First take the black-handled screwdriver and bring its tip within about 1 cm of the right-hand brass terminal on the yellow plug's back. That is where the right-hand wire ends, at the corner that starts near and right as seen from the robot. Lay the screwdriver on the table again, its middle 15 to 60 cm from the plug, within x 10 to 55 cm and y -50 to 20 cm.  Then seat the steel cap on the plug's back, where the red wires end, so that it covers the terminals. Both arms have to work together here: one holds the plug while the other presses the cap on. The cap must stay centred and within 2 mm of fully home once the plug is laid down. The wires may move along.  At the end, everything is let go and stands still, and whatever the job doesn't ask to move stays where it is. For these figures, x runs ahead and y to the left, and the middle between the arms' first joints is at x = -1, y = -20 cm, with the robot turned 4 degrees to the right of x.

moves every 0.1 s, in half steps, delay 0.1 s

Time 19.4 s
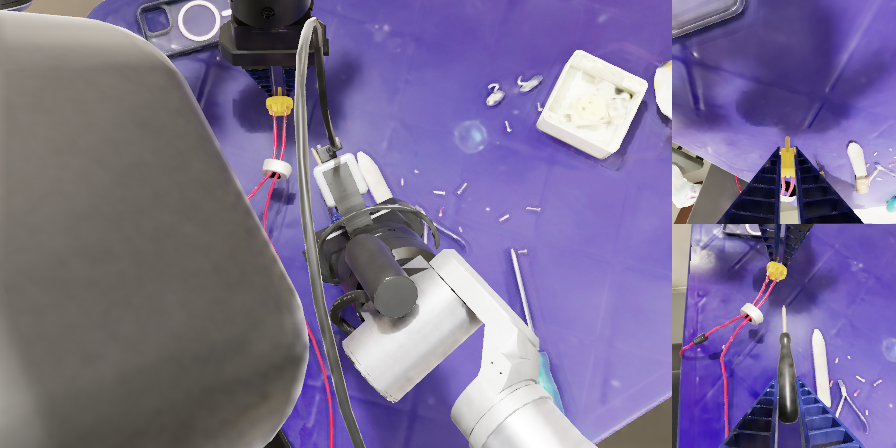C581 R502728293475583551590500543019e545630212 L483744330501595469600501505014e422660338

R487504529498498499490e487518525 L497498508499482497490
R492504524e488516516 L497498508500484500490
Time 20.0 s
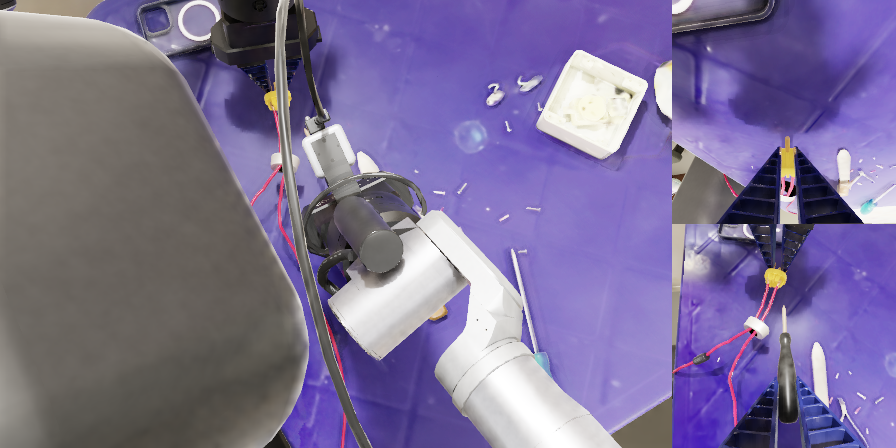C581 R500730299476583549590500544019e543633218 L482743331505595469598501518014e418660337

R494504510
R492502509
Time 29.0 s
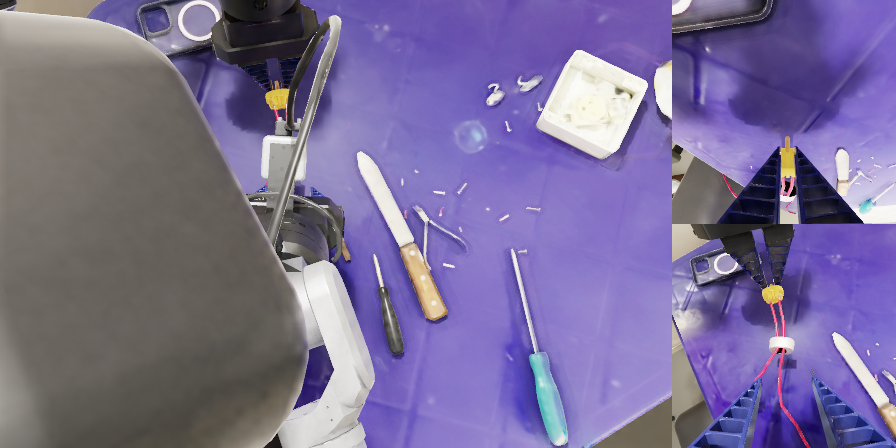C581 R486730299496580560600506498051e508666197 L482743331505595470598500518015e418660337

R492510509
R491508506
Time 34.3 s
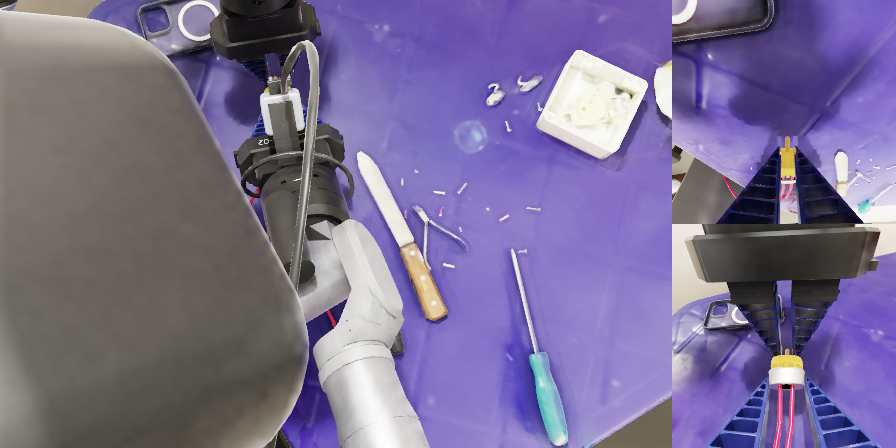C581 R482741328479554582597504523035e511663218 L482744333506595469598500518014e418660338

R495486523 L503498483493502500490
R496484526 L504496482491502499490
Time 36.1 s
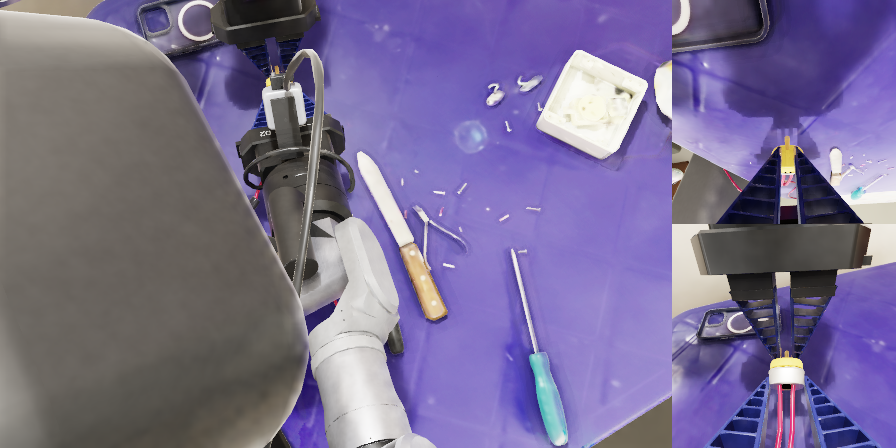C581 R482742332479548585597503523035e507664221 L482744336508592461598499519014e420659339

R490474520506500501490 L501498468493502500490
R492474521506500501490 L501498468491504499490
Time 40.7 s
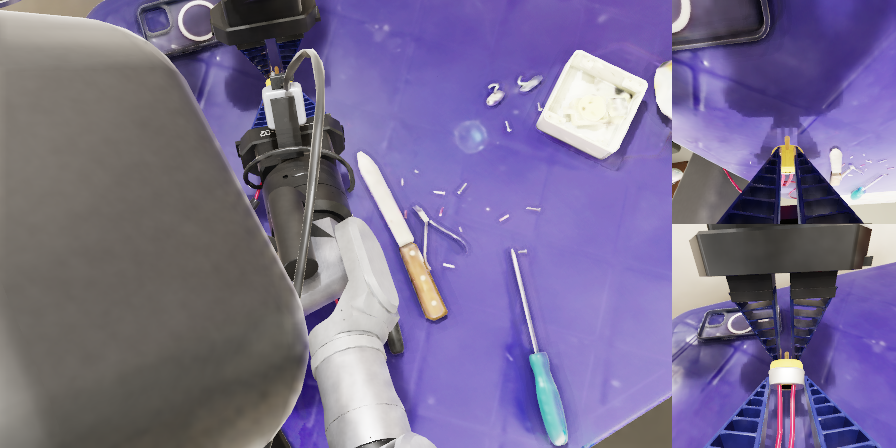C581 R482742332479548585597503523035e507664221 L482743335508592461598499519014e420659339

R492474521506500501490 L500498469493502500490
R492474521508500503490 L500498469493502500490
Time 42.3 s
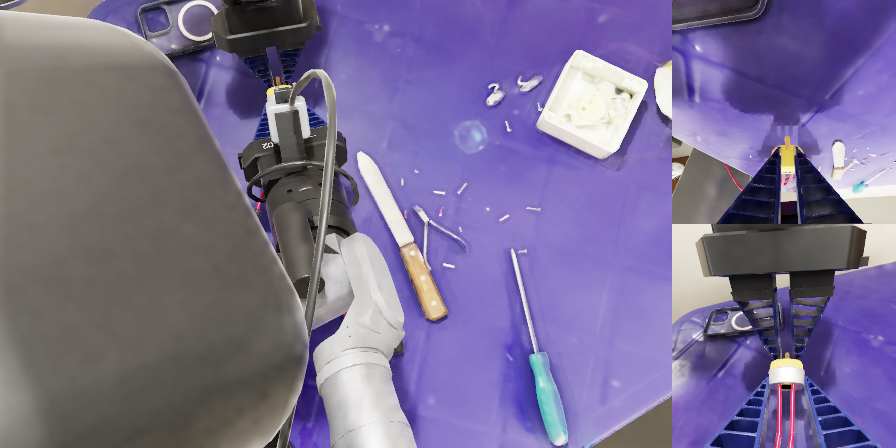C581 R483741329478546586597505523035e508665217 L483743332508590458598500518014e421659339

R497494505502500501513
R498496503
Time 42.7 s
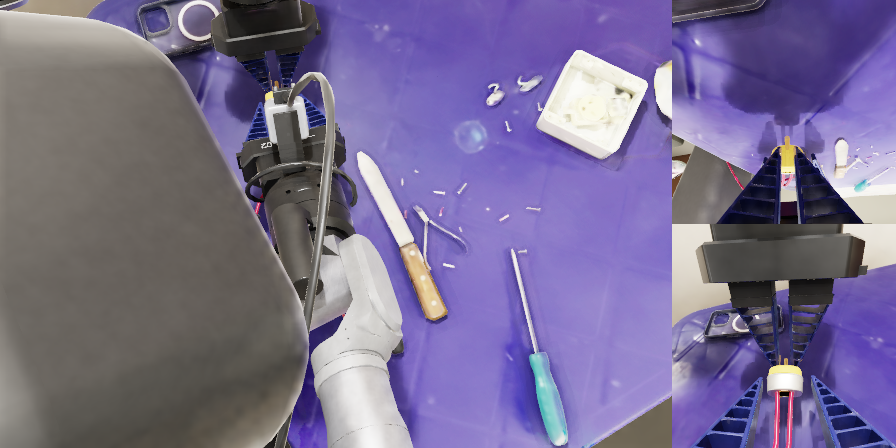C581 R482741329478546586597505523049e508665217 L482743331508590457598500517014e421659339

hold
R505488480
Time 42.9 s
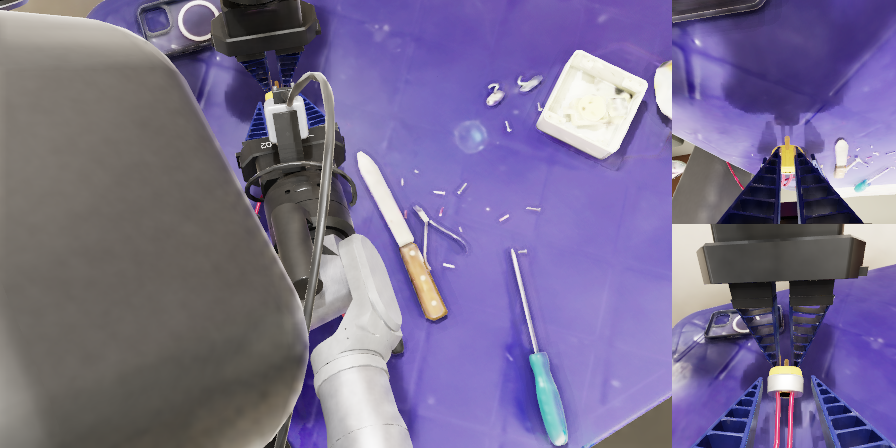C581 R482741329478546586597505523049e508665216 L482743331507590457598500517014e421659339

R510476457
R514468447 L502524501
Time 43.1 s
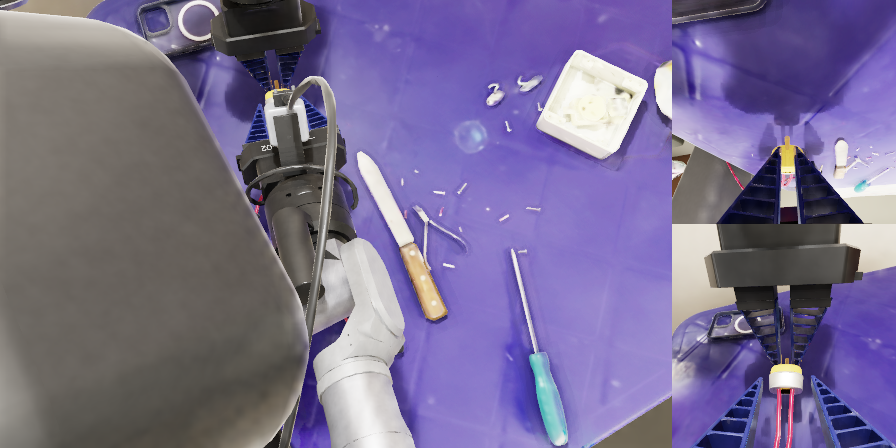C581 R483739327477545586597505523049e510665213 L482743331508590457598500518014e421659339

R509462459 L500544500
R507466466 L498544496
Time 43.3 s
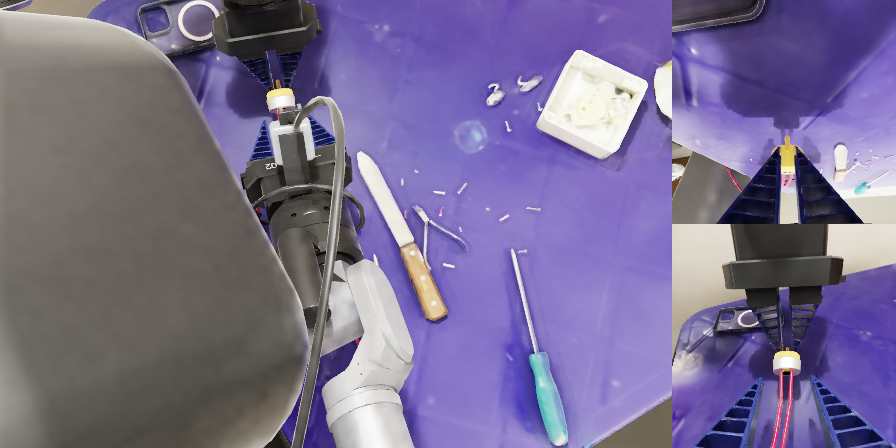C581 R484735322477546586597505523049e513664207 L483746331508590458598499517014e422660338

R506478475 L499530497
R505482480 L501520498
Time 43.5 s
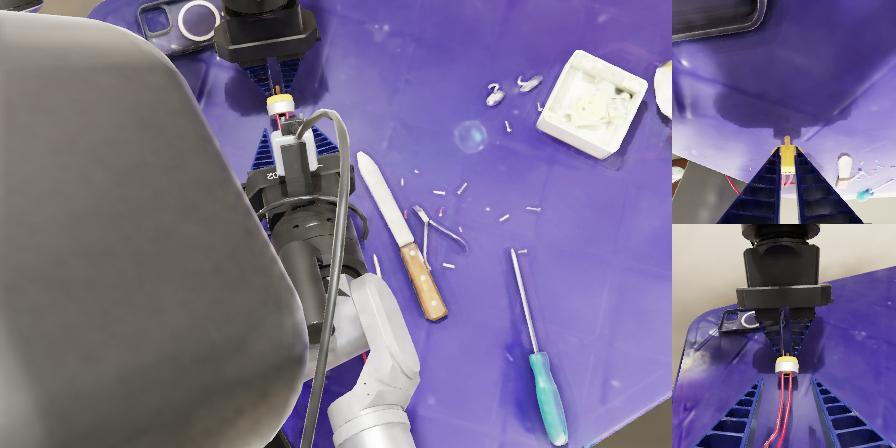C581 R485732318477545586597505523049e515663203 L482750331508590458598500518014e424661337

R506482483 L499514497
R505486484 L499512497
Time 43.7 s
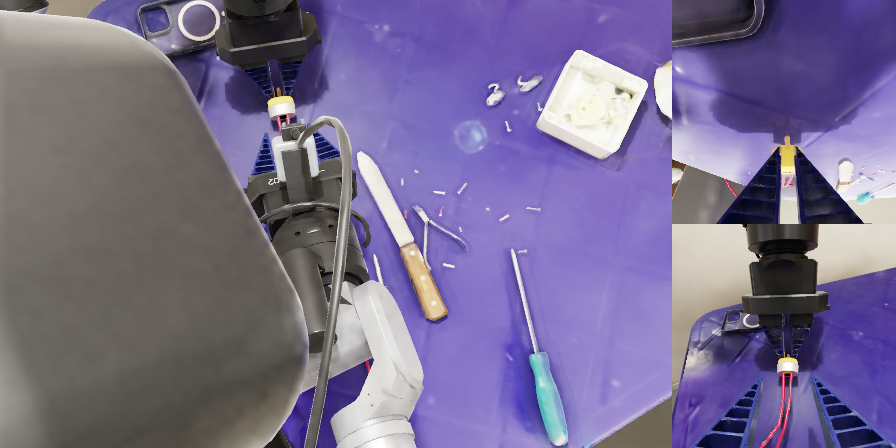C581 R485730317477545586597505523049e516662200 L482752331508590458598500518014e425661337

R506488487 L501510498
R505492489 L501508498
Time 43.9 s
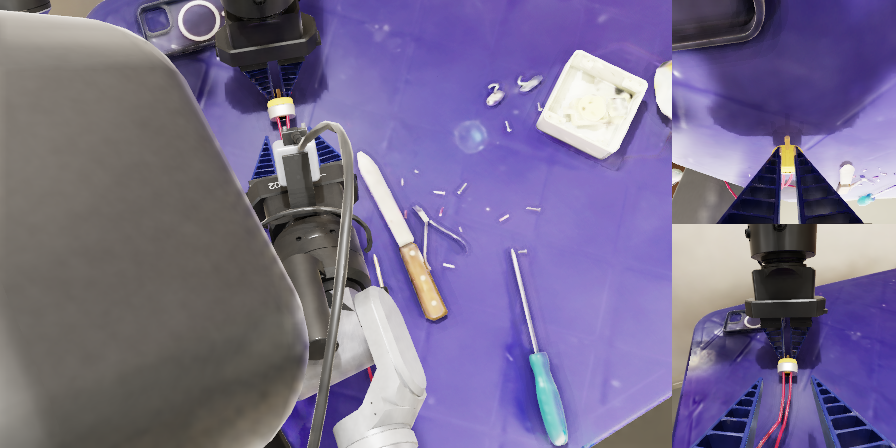C581 R486729315477545586597505523049e517662199 L482753331508590458598500518014e425661337

R504494490 L501508498
R504494490 L499506497
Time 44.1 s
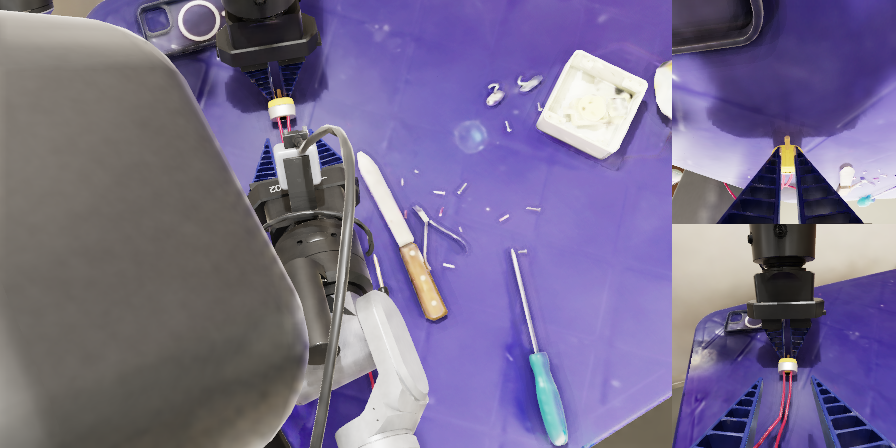C581 R486728314477545586597505523049e518661197 L482754331508590458598500518014e426661337

R505496491 L499506497
R505494491 L499506497
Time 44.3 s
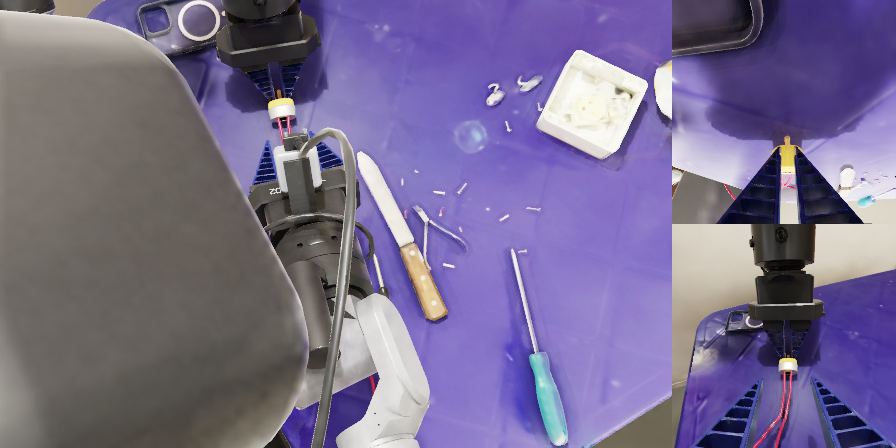C581 R486727314477545586597505523049e518661196 L482754331508590458598500518014e426661337

R504496490 L499506497
R503498495 L501504498
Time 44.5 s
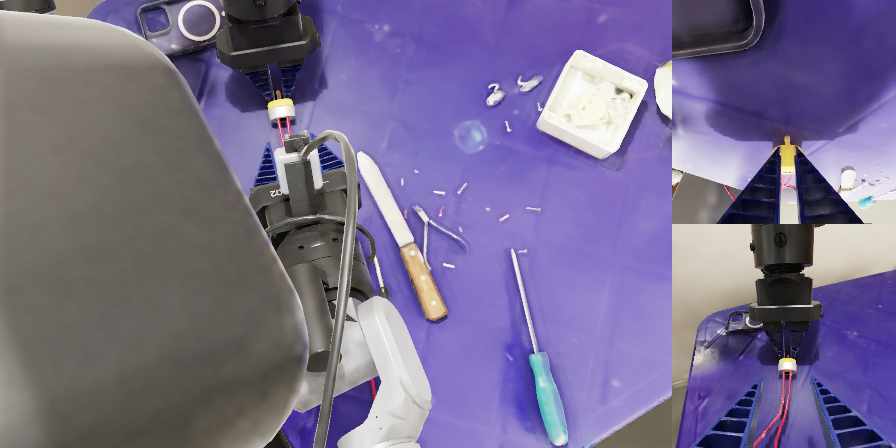C581 R486726313477545586597505523049e518661196 L482755331508590458598500518014e426661336

hold
R504502498
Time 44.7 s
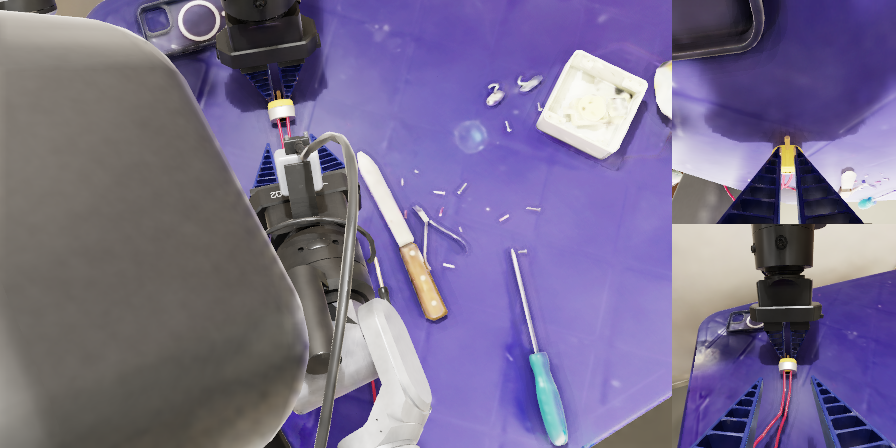C581 R486726313477545586597505523049e518661195 L482755331508590458598500518014e426661336

R504502498
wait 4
L501500498500500500527
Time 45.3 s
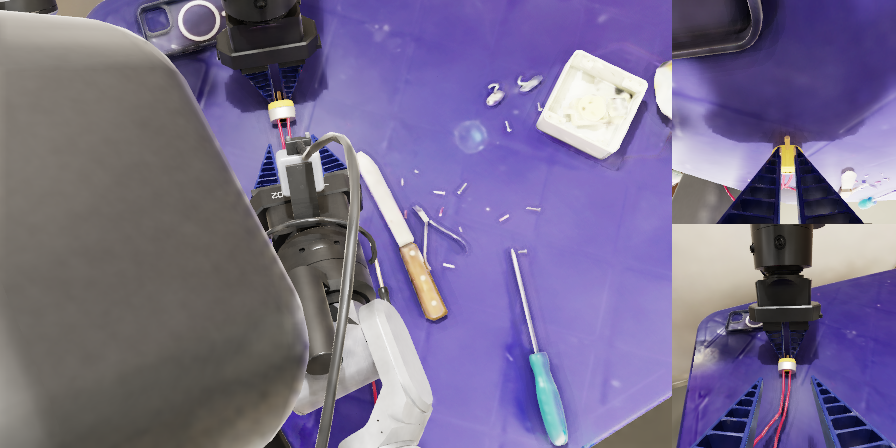C581 R487726312477545586597505523049e518661195 L482755331508590457598500518014e426662336

L500500500500500500527
L500500500500500500520
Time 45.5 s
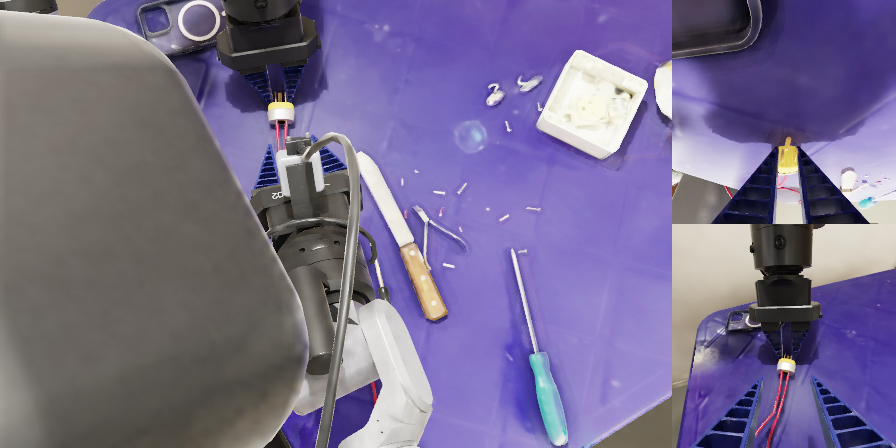C581 R487726312477545586597505523049e518661195 L482755331508590457598500518028e426662336

hold
hold
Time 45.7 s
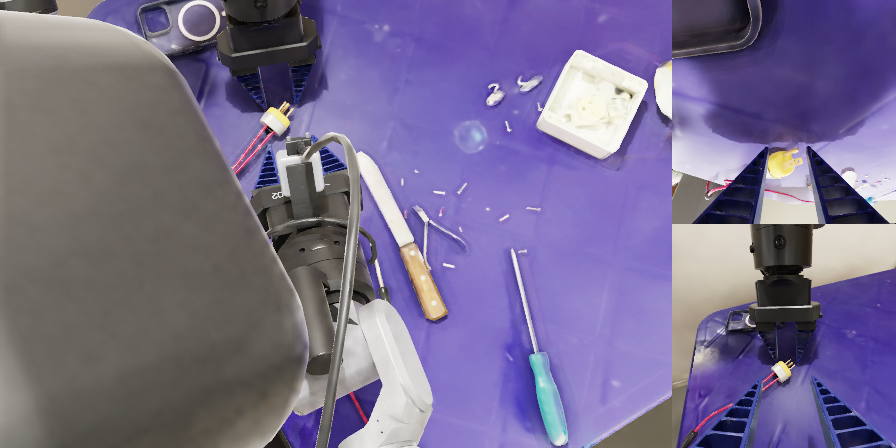C581 R487726312477545586597505523049e518661195 L482755331508590457598500518039e426662336

hold
hold
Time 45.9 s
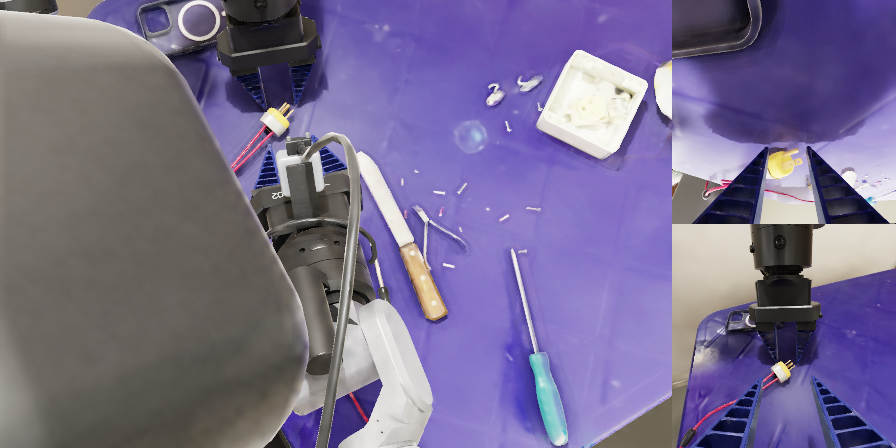C581 R487726312477545586597505523049e518661195 L482755331508590457598500518039e426662336

L498466515
L494432532
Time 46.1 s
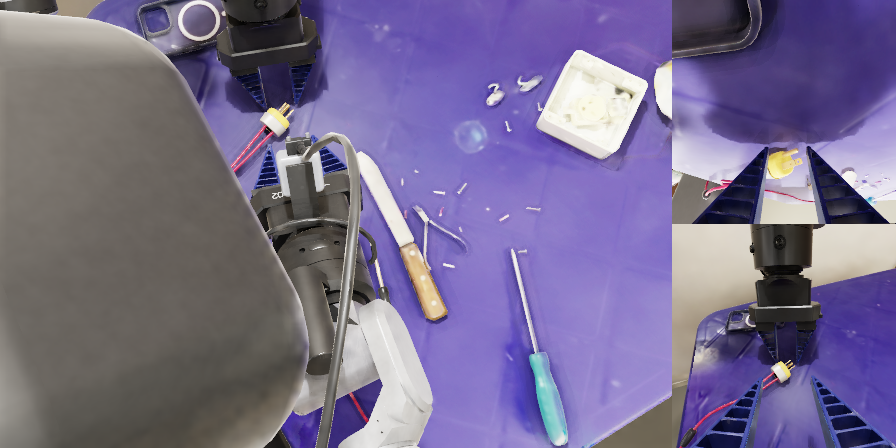C581 R487726312477545586597505523049e518661195 L482754331507590457598500518039e426661337

L494414543
L493410542
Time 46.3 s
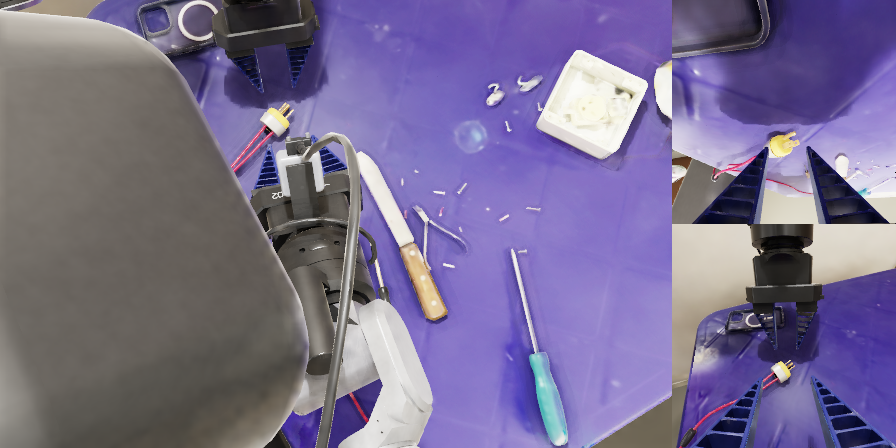C581 R487726312477545586597505523049e518661195 L482746335507590457598500518039e423659340

L496448526
L499486509
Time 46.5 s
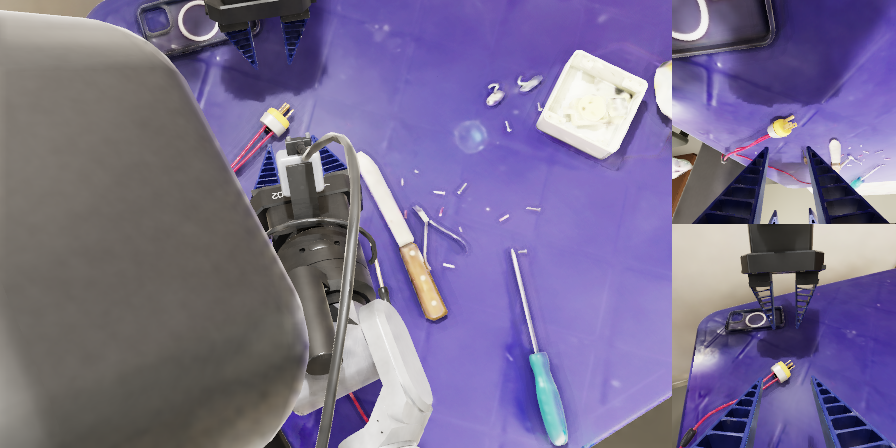C581 R487726312477545586597505523049e518661195 L481738339508590458598500518039e421656343

hold
hold
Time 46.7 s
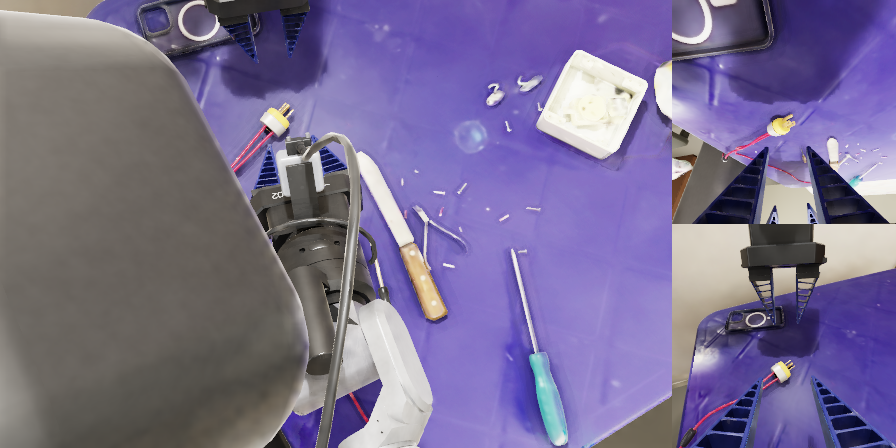C581 R487726312477545586597505523049e518661195 L481737340508590458598500518039e420656343

hold
hold
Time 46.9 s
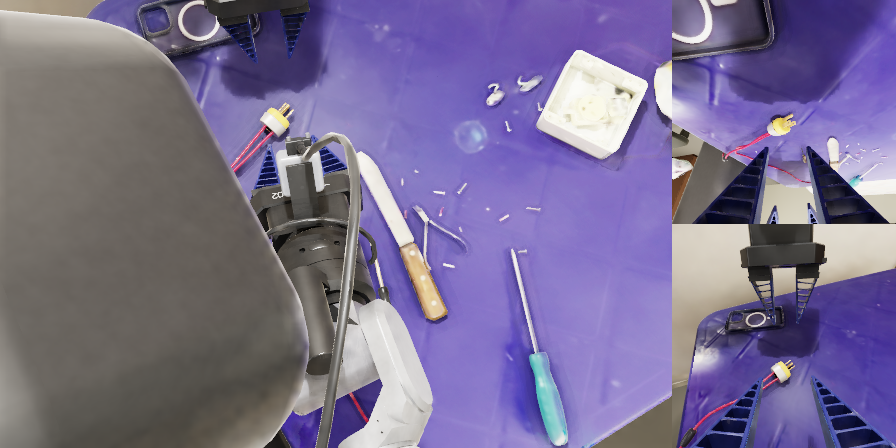C581 R487726312477545586597505523049e518661195 L481737340508590458598500518039e420656343

hold
hold
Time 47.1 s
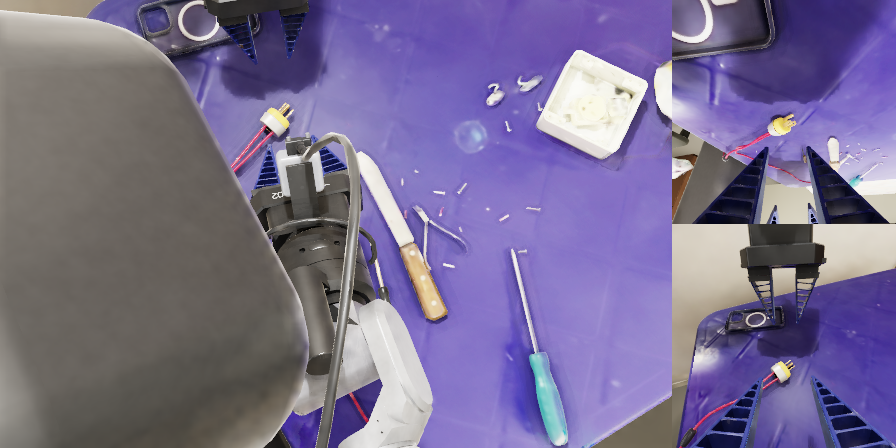C581 R487726312477545586597505523049e518661195 L481737340508590458598500518039e420656343

hold
hold
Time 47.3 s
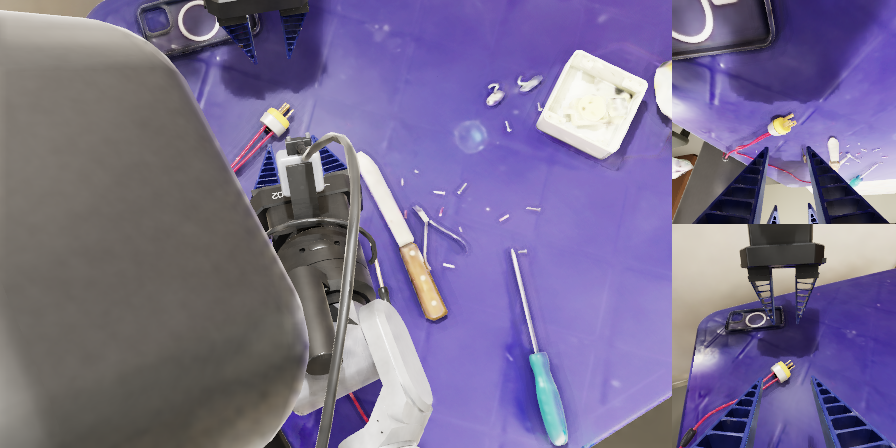C581 R487726312477545586597505523049e518661195 L481737340508590458598500518039e420656343

hold
hold
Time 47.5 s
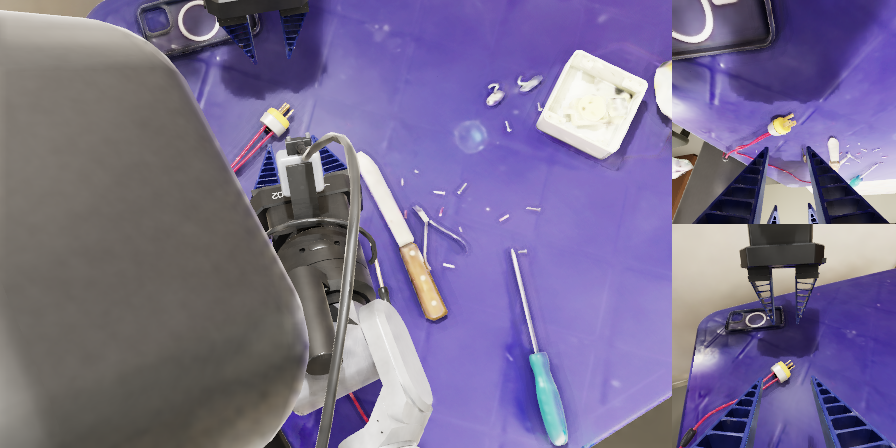C581 R487726312477545586597505523049e518661195 L481737340508590458598500518039e420656343

hold
hold
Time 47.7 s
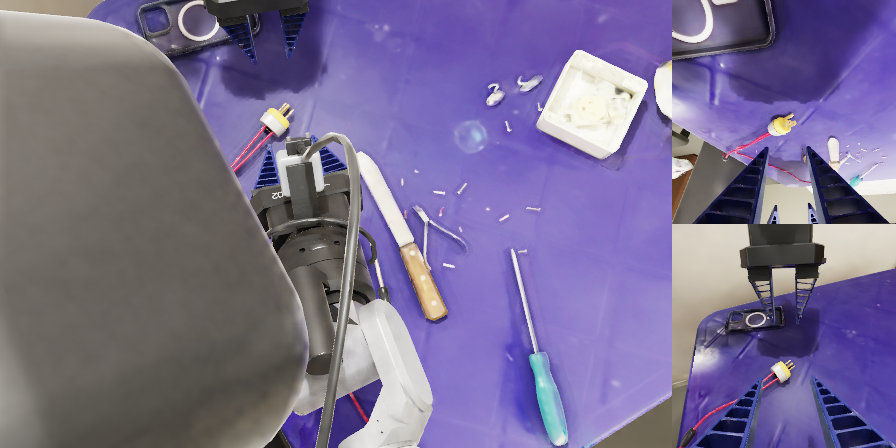C581 R487726312477545586597505523049e518661195 L481737340508590457598500518039e420656343

done
